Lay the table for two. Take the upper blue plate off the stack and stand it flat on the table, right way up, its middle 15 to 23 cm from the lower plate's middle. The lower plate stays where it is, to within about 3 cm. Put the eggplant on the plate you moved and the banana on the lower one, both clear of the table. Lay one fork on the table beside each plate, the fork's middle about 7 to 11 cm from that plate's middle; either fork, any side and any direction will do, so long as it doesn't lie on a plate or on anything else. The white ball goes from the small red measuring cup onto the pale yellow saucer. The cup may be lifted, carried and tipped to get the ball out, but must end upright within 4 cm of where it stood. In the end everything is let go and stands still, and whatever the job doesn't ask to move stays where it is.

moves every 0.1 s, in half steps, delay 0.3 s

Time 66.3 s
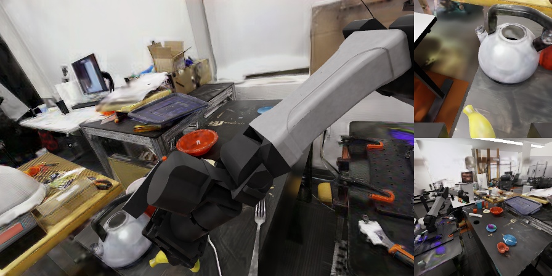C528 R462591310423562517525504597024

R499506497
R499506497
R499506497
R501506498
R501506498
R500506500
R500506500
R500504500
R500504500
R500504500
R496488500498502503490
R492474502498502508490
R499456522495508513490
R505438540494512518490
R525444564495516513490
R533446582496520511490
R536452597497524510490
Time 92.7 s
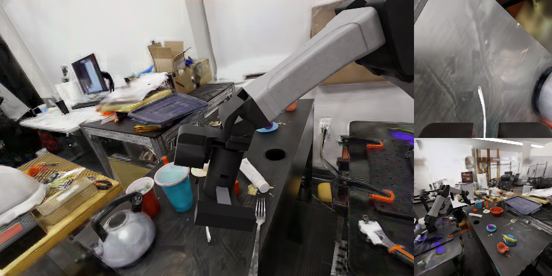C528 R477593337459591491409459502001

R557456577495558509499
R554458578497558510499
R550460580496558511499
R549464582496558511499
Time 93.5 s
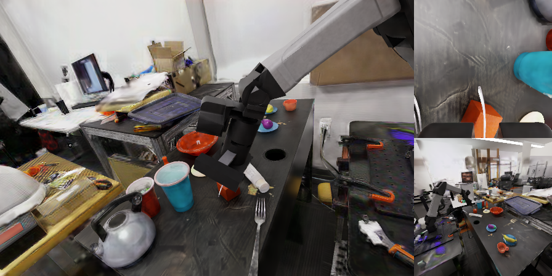C528 R494589360460591511423460550001

R547480581498558508499
R551484583499558506499
R555488581498558503499
R556492579496556502499
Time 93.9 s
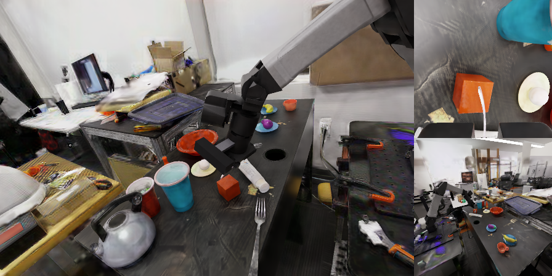C528 R500590372463591521441460570001

R557496577496556500499
R555500576496556500499
R551504576497556498499
R552510574495556497499
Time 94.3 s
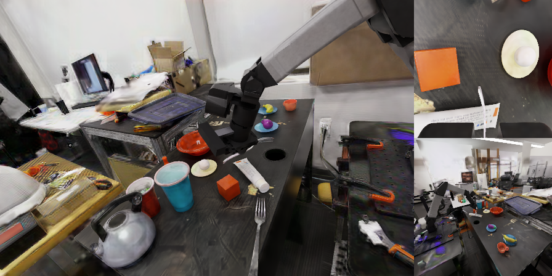C528 R507590385469590529463460584001

R555512572494556494499
R558512571494558494499
R559508569494558494499
R558508567494558494499
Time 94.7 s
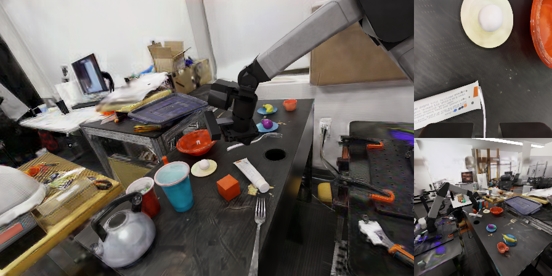C528 R513591398477591535488461591001

R559508565493556491499
R560510563492556490499
R561510561492556490499
R563510558492554490499
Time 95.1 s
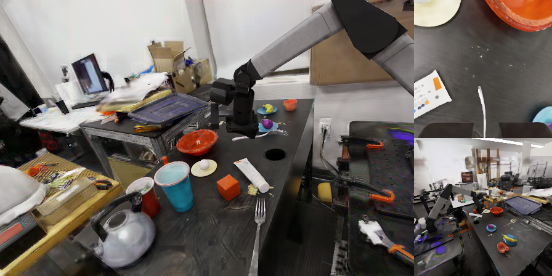C528 R520593410489592538513464592001

R551518560494548494499
R537522556496538495499
R524520537498526496499
R516526521498516496499
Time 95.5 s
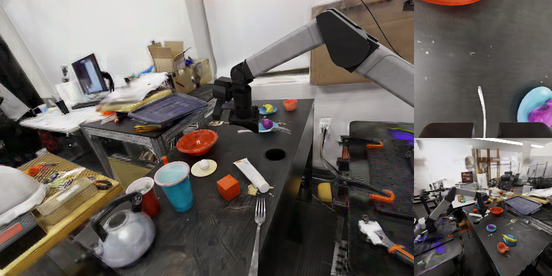C528 R526595422500593537537465586001

R510526511498508496499
R503528511
R502526513
R504522514
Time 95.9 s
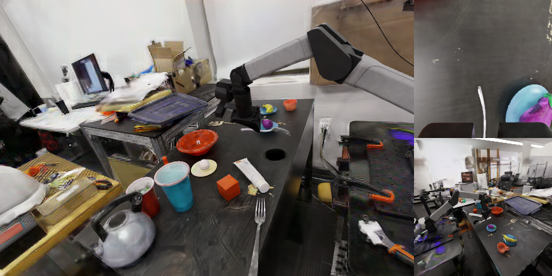C528 R529600429506593536548466581001

R504516514
R504512514500504500499
R502510513
R502512513
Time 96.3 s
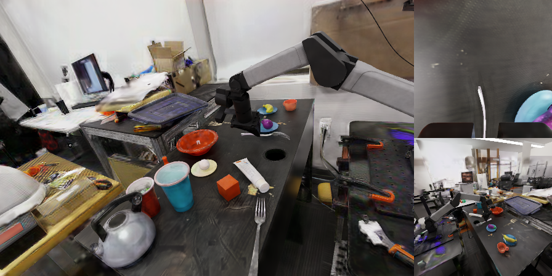C528 R529605429507593535547466581001

R505514507498502499499
R505512507
R505508507
R506502506
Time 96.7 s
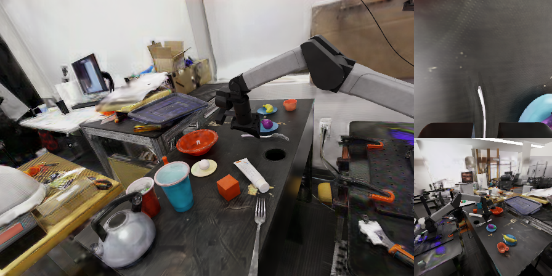C528 R528607430508593535548466581001

R505498507
R505498507
R505498507
R504498505
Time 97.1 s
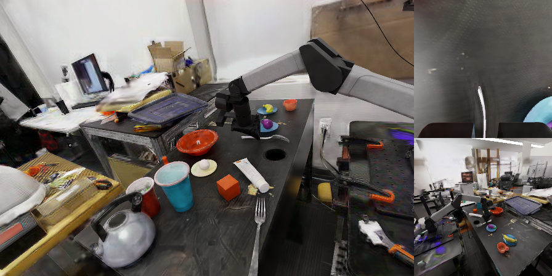C528 R528608430508594534547466581001

hold
hold
hold
hold
